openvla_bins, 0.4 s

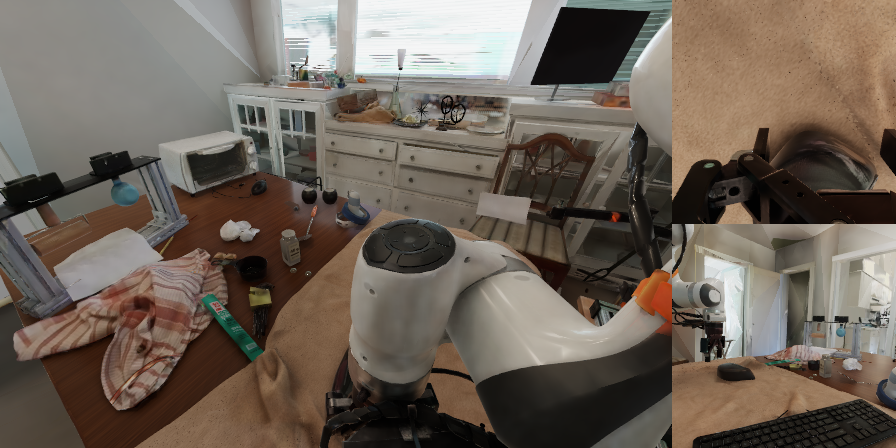R 58 305 395, 1 85 53, -100 5 -7, 81. Camera 544, 0 -85 -53

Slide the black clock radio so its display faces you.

128 147 145 128 128 128 238
